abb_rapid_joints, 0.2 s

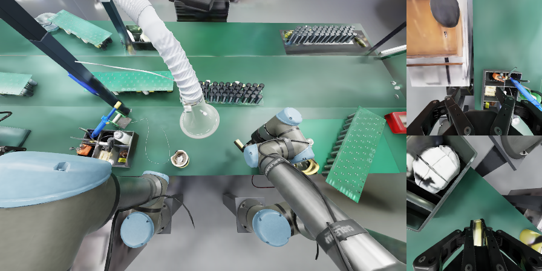R joints -77 -84 -136 -55 106 -203, 337 -233 77, -17 26 -95, -54 78 31, 21. L joints -10 -89 -102 -80 90 -10, 216 693 249, 0 0 -100, 100 -1 0, 87. Camera 163 10 789, 33 -1 -94, -1 -100 1
T_ROB_R: MoveAbsJ [-77.1,-84.4,-135.8,-54.8,106.4,-202.6], vmax, fine, tool0;
T_ROB_R: g_MoveTo 21.4;
T_ROB_L: MoveAbsJ [-10.3,-89.3,-102.0,-80.2,90.5,-10.2], vmax, fine, tool0;
T_ROB_L: g_MoveTo 87.3;

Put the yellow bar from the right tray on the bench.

T_ROB_R: MoveAbsJ [-76.7,-89.1,-138.3,-47.7,106.5,-202.4], vmax, fine, tool0;
T_ROB_R: g_MoveTo 10.8;
T_ROB_L: g_MoveTo 87.6;
